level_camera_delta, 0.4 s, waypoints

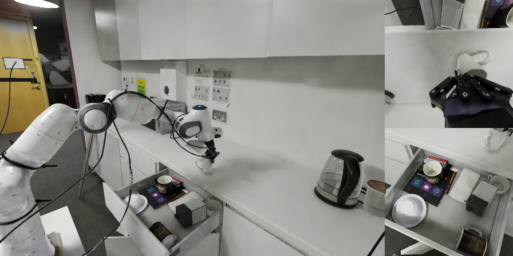R 119 496 946, 23 95 21, -69 1 72, 8. Camera 578, 1 30 95, 100 -2 0

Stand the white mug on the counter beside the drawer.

R498507501499499501493
